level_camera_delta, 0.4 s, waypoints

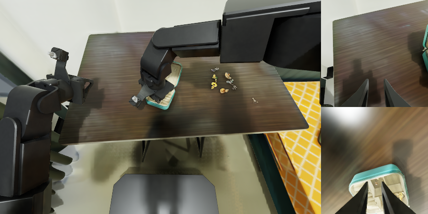R -12 442 292, 0 100 0, -75 0 66, 21. L -236 360 303, 22 57 79, 96 0 -27, 24. Base. Camera 486, 0 86 50, 100 0 0

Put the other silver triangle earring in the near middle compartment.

R497491493498503500499 L501500501499500500501 B500500500
